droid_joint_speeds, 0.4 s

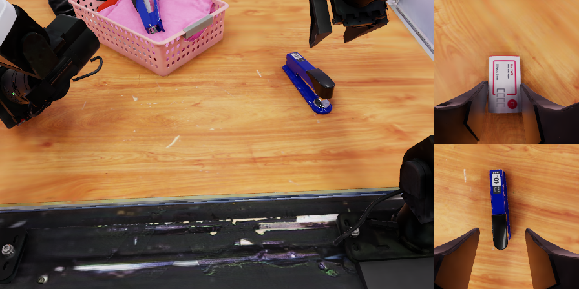R joints 11 69 47 -27 0 0, 305 -246 126, 64 13 -75, 19 -98 0, 58. L joints -29 94 34 -16 -62 -76, 277 301 19, 52 72 -46, 81 -58 0, 38. Camera -218 -27 437, 68 -4 -74, -6 -100 0

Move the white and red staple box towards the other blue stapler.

[0.00, 0.00, 0.00, 0.00, 0.00, 0.00, 0.33, -0.01, -0.73, -0.19, 0.32, 0.15, 0.48, 0.60]
